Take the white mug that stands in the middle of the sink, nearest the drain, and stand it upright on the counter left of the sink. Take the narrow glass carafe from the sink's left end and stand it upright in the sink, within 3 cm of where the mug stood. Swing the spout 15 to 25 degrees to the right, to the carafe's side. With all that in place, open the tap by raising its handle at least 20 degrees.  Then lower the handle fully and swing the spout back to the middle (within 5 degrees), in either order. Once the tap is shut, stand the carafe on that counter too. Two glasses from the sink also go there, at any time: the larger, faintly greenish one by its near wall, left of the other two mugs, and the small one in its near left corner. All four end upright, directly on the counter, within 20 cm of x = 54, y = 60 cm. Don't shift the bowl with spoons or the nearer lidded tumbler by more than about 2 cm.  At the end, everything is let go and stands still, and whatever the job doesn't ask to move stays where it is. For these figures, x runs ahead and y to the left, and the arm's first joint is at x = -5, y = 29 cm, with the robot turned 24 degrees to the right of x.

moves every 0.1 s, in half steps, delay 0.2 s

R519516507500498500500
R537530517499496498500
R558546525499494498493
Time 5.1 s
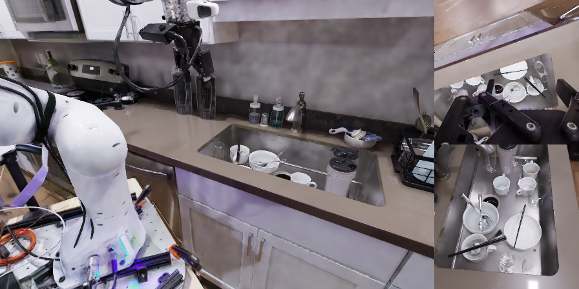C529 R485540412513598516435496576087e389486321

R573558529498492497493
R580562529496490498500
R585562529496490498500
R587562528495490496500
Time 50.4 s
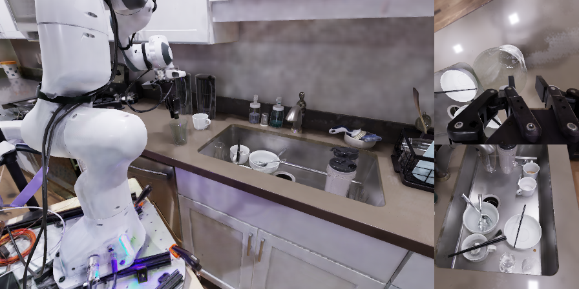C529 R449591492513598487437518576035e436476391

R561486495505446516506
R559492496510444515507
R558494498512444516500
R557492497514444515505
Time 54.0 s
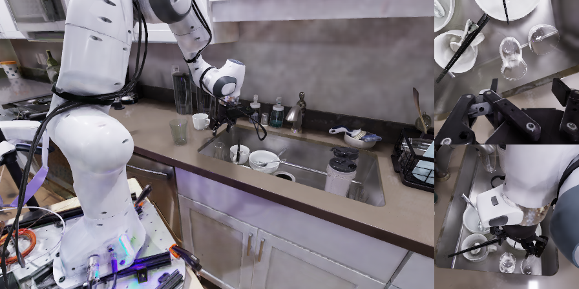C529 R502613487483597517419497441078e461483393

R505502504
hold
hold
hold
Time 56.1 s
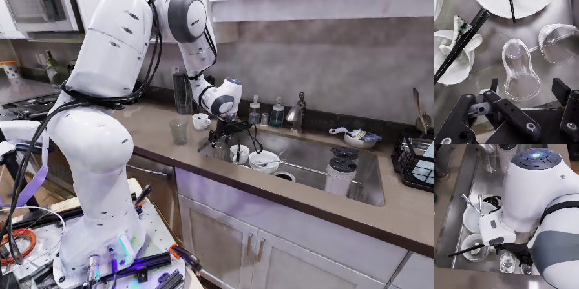C529 R500632490483597519419497441078e467493401

R495522510
R495516508
R497512507
R499506506
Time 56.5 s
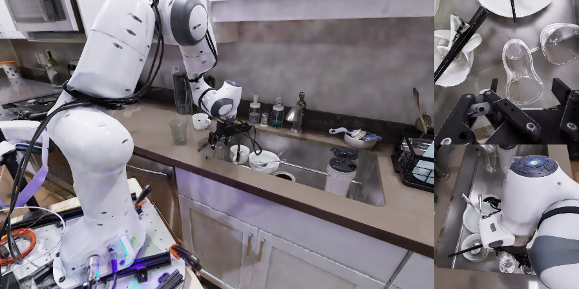C529 R500635491483597519419497441078e468494402

R499504506
R498504504
R498504504
R498504504
hold
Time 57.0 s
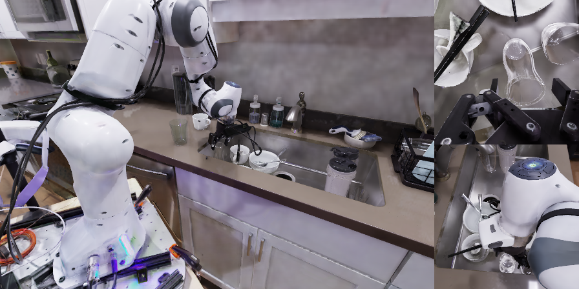C529 R500635491483597519419497441078e468495403

hold
R505502497
R505500497
hold
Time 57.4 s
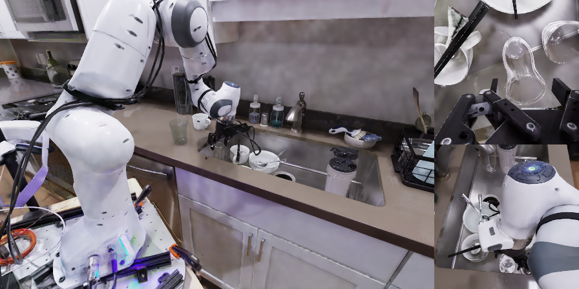C529 R499636492484597519420498440078e468495403

hold
hold
R497500499500500500460
R497500499500500500460
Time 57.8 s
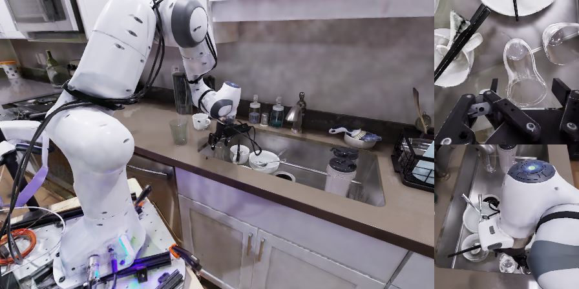C529 R500636492484597519420498441078e468495403

R499500498500500500460
R499500498500500500460
R499500498500500500460
R499500498500500500460
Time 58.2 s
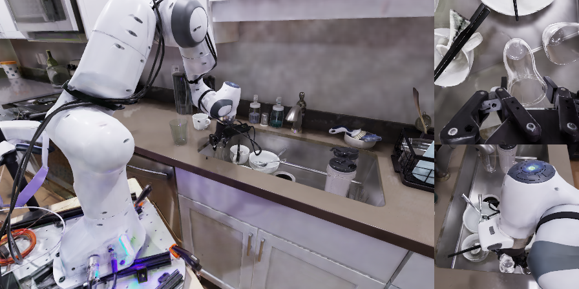C529 R500636492484597519420498440053e468495403

R499500498500500500460
R499500498500500500460
hold
hold
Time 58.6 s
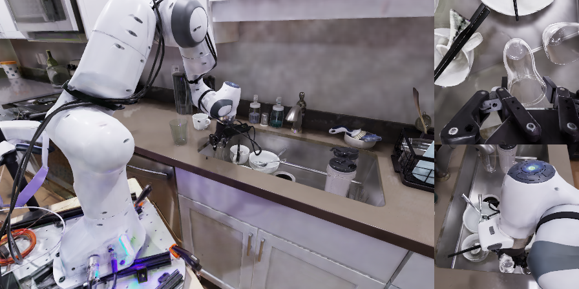C529 R500636492484597519420498441053e467494403

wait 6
R499482498
R502464499
R502432499
R502400499
R500366496
R499344491
R498336485
R497338481
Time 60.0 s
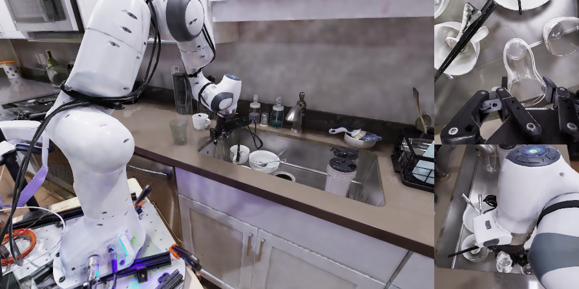C529 R501623494484597520420500440053e464490399

R496366479
R494392480
R494432480
R495462482
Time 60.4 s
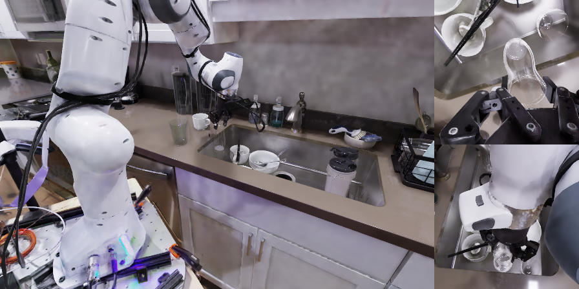C529 R501603494484597521420500440053e459482392

R496480483
R498486485
R499484487
R500482488
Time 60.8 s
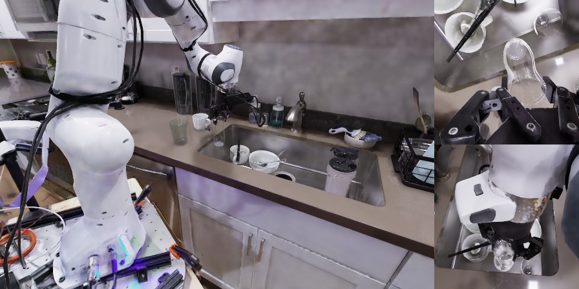C529 R500601493484597520420499440053e457480390

R498484494
R499488498
R497494499
hold
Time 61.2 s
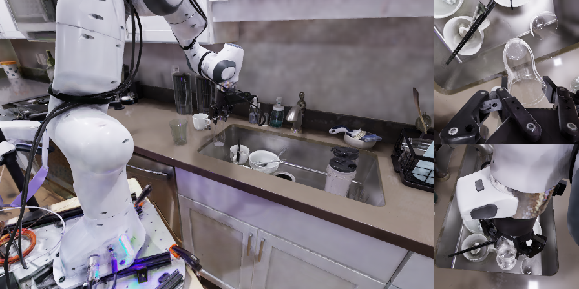C529 R501598492484597519420498441053e457480389

R498504501
R500506500
R501504502
R501504502
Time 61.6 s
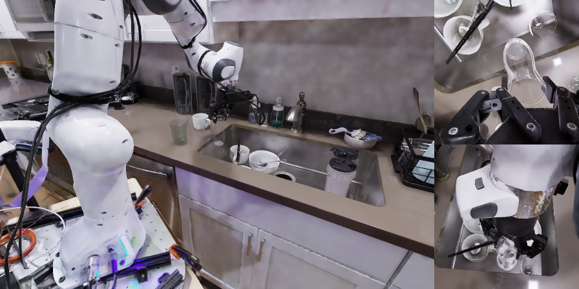C529 R500598492484597518420498441053e457479389

R502502503
R502502503
R502502503
R502502503
R524502489499508498490
R544504477499516498490
R568504461496524498490
R583504452496530498490
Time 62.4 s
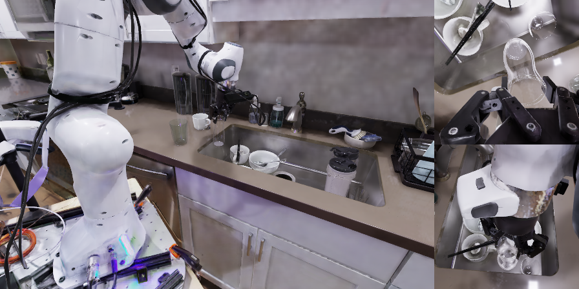C529 R502598491484597518418497443053e457479388

R587504450495532496490
R585504451495532496490
R583502452495532496490
R581502456498532497490
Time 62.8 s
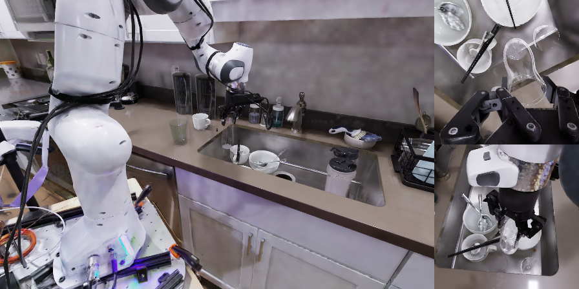C529 R514599483487598518411497455053e459480387

R583502455498532497490
R587502454498532497490
R586502457498532497490
R589502457497532495490
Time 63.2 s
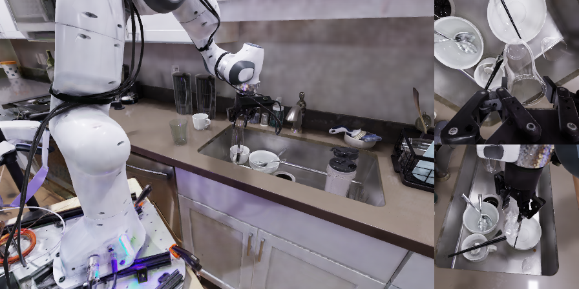C529 R526599475491598517405496470053e461480385

R591502461497532495490
R591504464498532494490
R593508464500532496490
R598510464500532496490
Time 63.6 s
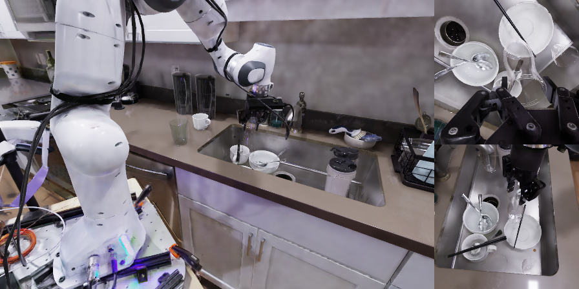C529 R537599467495598517401497486053e463480384

R596510465500532496490
R601512469500532496490
R603514472500532496490
R603516475500532496490
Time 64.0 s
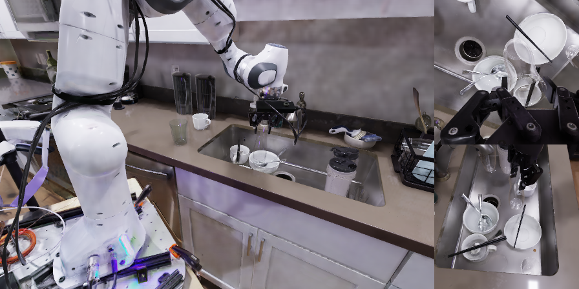C529 R550600459499599517400498502053e466481383

R605518478500532496490
R607520482500534496490
R607522486500532496490
R611524488501532494490
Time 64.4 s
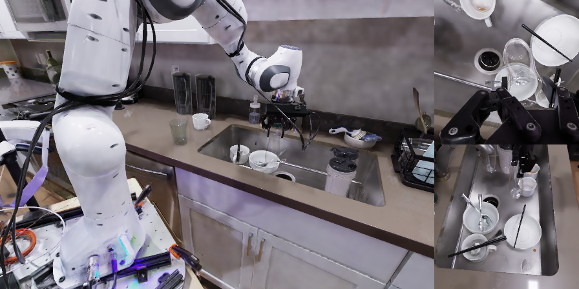C529 R563601453502599516402499519053e471485384

R613528492501532494490
R610528494501532494490
R606542499501530494490
R602554504502528496490
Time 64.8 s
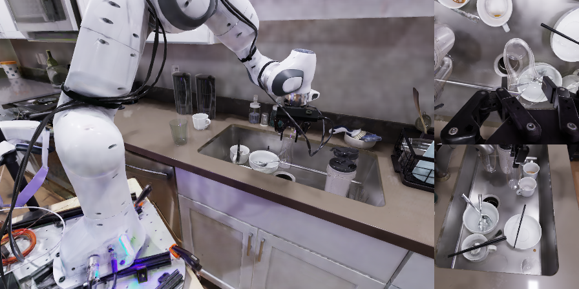C529 R576604449506599515406501534053e477490386

R594558509502524496490
R582574517502518496490
R569584523504514495490
R557582526505510497490
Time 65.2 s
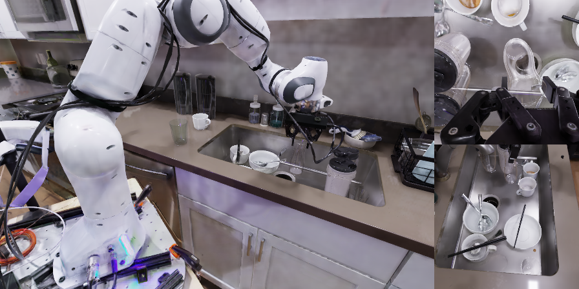C529 R588611447509599514411502546053e484498389

R544588529503506498490
R537584531503504498490
R532578532
R527558531505502497490
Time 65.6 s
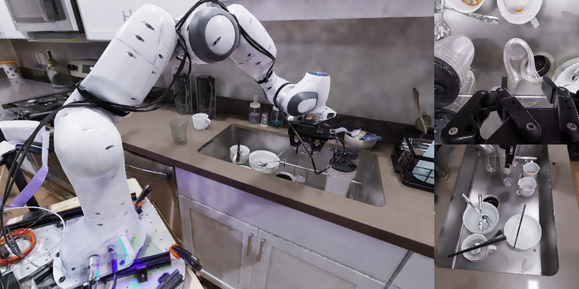C529 R592623448510599513413502549053e489507392

R524548527505502497490
R522540527505502497490
R519536523
R517534523
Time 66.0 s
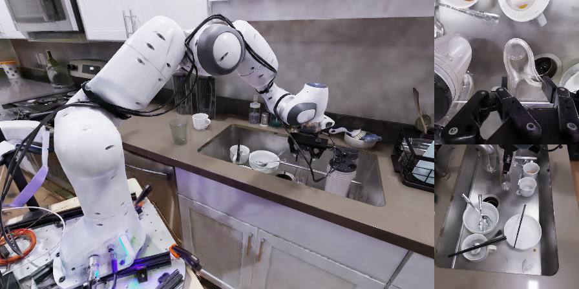C529 R594631450510599513413503549053e492513394

R516532521
R516526521
R515524519
R514524517
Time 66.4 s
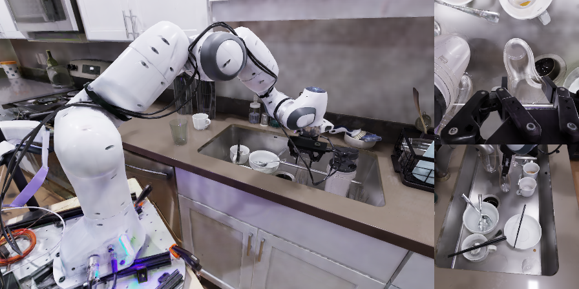C529 R595635451511599513413503549053e493516395

R511526517
R511522517
R511518517
R511512517
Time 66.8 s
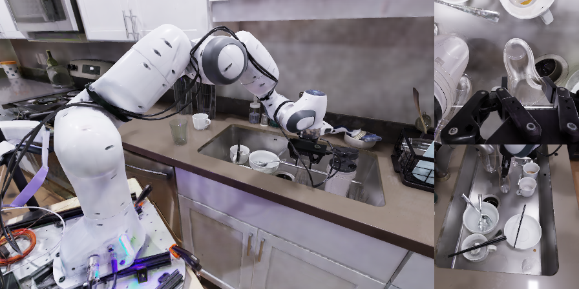C529 R595637451511599513413503549053e494518395

R511508517
R510506515
R510508515
R508508512
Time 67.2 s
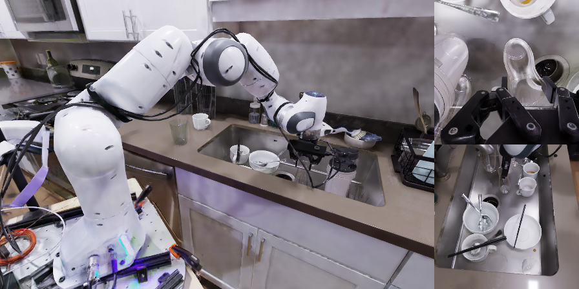C529 R595638451511599513413503550053e494519395

R505506508
R502506503
R498506501
R497506499
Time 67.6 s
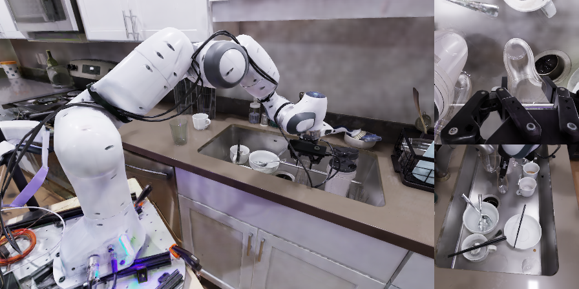C529 R597638453512598515414503551053e495520396

R496506498
R496506498
R496506498
R496506498
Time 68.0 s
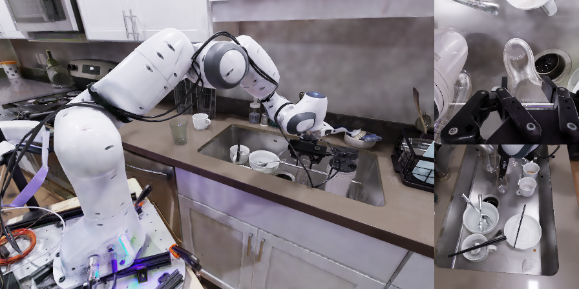C529 R597638453512598515414503550053e495520396

R496506498
R496506498
R496506498
R496506498498500501524
R496506498498500501524
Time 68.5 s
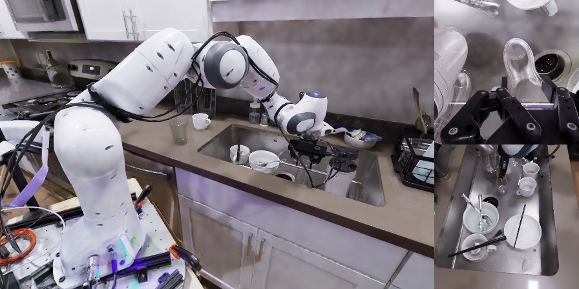C529 R597638453512598515413503550053e495521396

R496506498498500501524
R499500498500500500517
R507486500502500499508
R510476501
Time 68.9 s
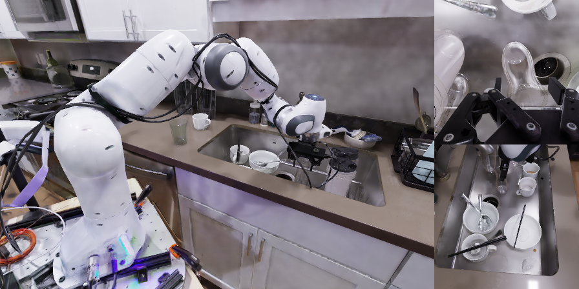C529 R595642453510598514413502549077e495522396

R507478500
R502482499
R497488499
R494494499
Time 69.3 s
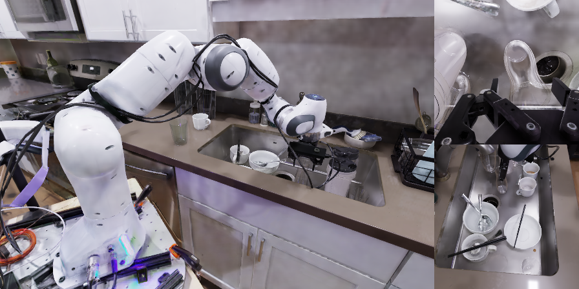C529 R597640453512598515413503550077e495522396

R493498497
R492502495
R492502495
R492502495
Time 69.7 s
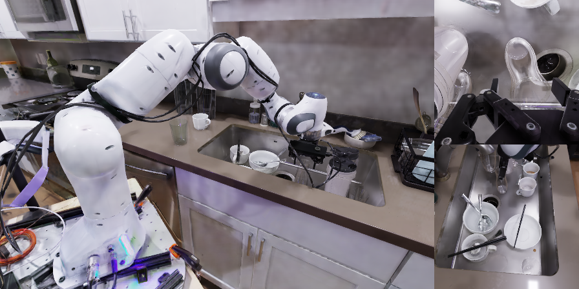C529 R597639453512598515413503550077e495521396

R493500497
R494498499
R497498499
hold
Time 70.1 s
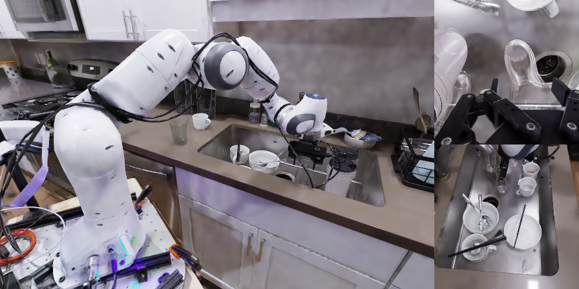C529 R597639453512598515413503550077e495521396

hold
hold
hold
hold
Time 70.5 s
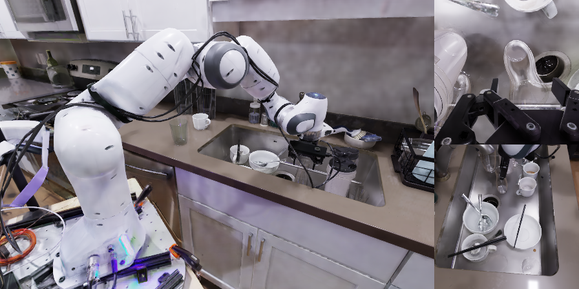C529 R596639453511598515413502550077e495520395

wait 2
R498476497
R496452493
R485416488
R474388481502500499500
R451372479507500496485
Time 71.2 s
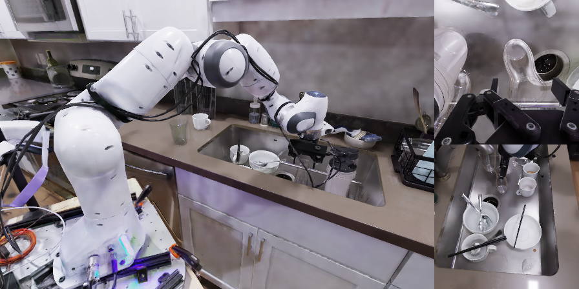C529 R596635453511598516413502550077e493516394

R430368476511500495485
R411372476515500493476
R404376476518500491486
R399380483521500489475
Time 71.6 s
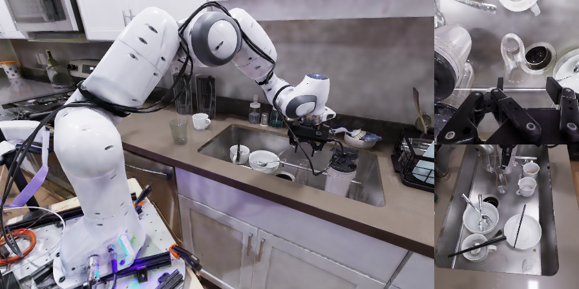C529 R591616452513597521413501549062e486502390

R401382490523502488484
R403390515524502485477
R408398537524502485483
R422420557521502484484
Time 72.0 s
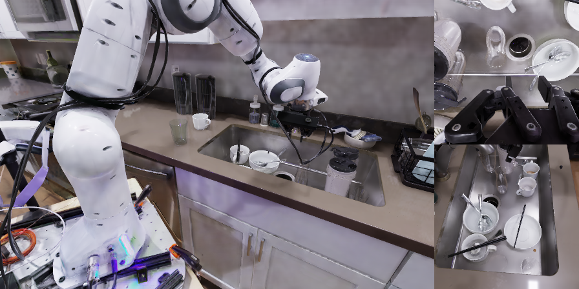C529 R578599453516593532413499549034e475487382

R439440565519502485492
R458456565517504486495
R487472572516504488500
R511480581516504488500
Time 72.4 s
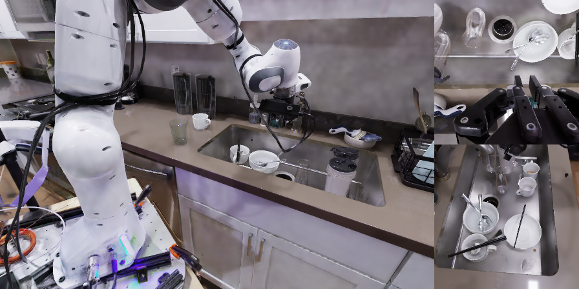C529 R565587463521589541412498548017e466479379

R528486584514504489500
R555496586512504490500
R577504588511504491500
R583510578509506492500
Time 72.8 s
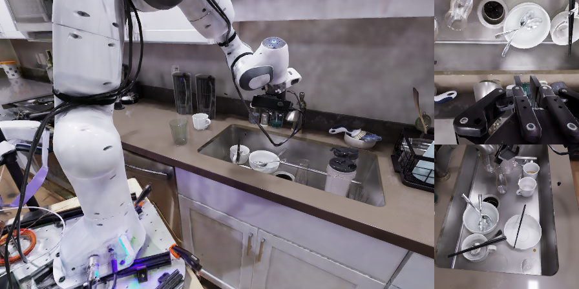C529 R563584473524585547412499548018e465480380

R590512552507506493500
R591512527506506494500
R591508509504506495500
R589506495502504496500
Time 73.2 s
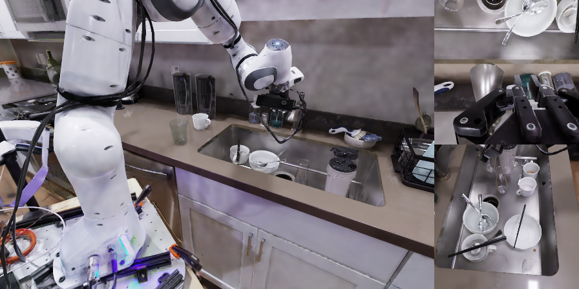C529 R570584480526583549412499548018e470484384

R573506496
R566506496
R558508498
R555508501
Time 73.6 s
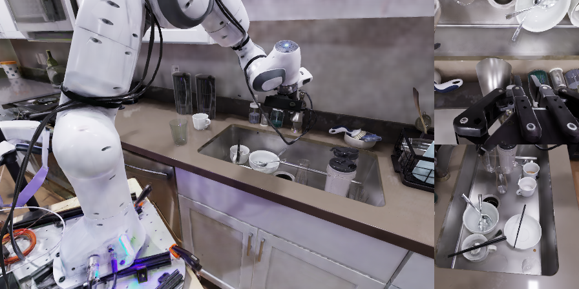C529 R578584478527582550413499549018e474486384

R550508501
R549508502
R549508502
R549508502
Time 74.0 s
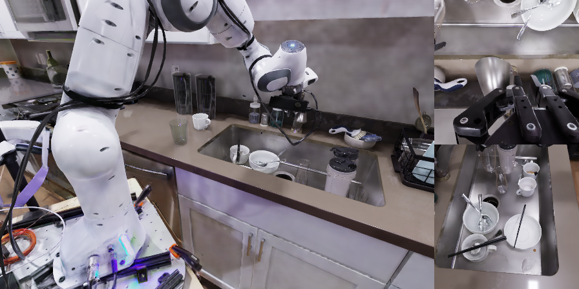C529 R582584477527582550413499549018e476488384

R548508500
R546508502
R540510503
R535510504
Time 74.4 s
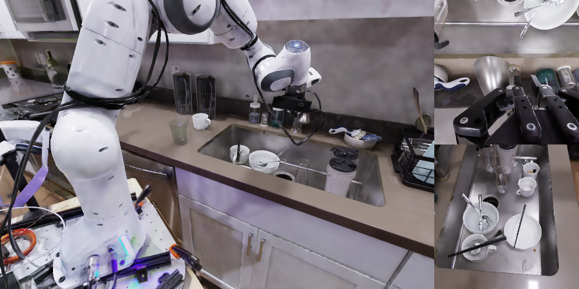C529 R585584476527582550413499549018e477489384

R531510504
R528510503
R528508503
R525508503
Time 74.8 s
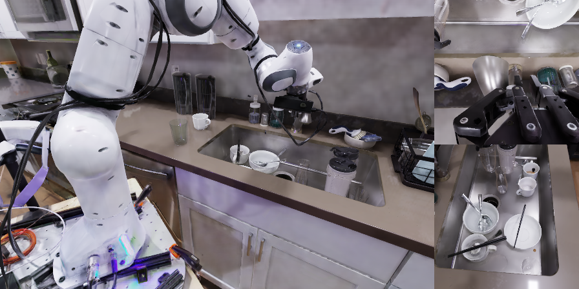C529 R586584476527582550413499549018e478490385

R518506503
R509504504
R502500503
R498498504
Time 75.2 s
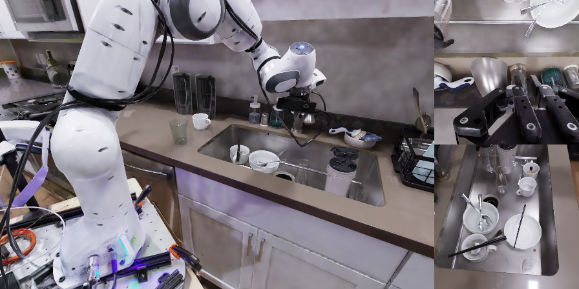C529 R589586476528582550413499549018e480491385

R496496500
R496496500
R494498499
R496498498
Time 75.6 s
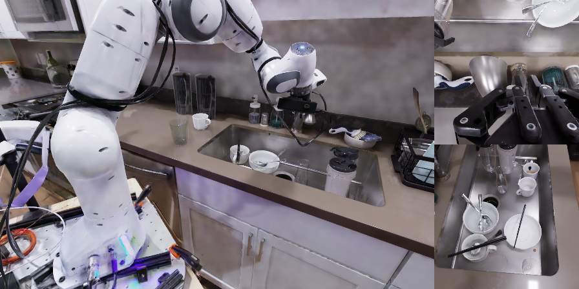C529 R590585477528582550413500549018e480492386

R496498498
R496498498
R496498498
R496498498
R487486501502502499500
R477472505
R477440512510502494500
R480412517517502489500
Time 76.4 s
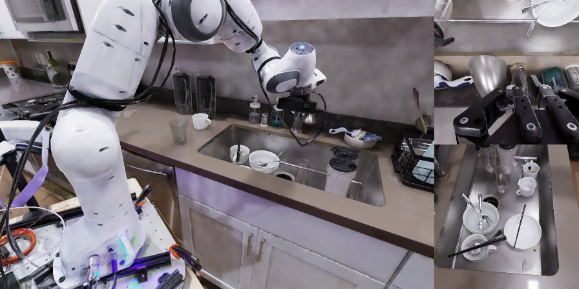C529 R589584477528582550413500549018e479491386

R490392525525502487500
R498384530530500483500
R514398541529498482500
R528416551525498484500
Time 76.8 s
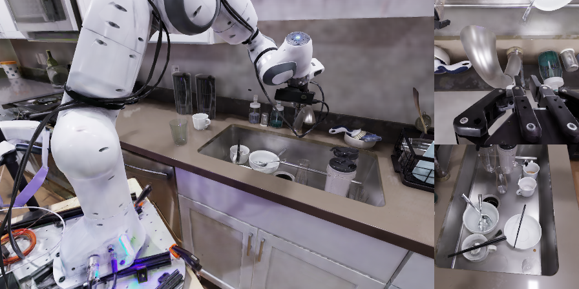C529 R588570483532576557413499550018e476488384

R529446546517500486500
R529468538514500489500
R528486529512500492500
R529496524510500494500
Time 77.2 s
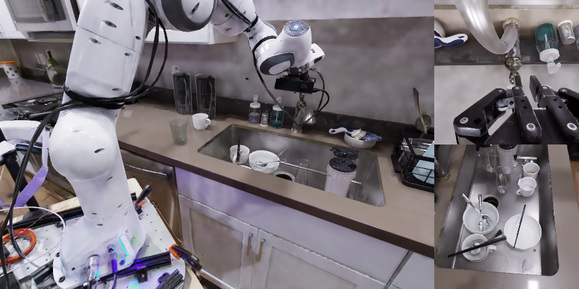C529 R589559488536569563413500549018e476487383

R530496521510500494500
R527498516507500493500
R523498514507500493500
R520498509506500494500
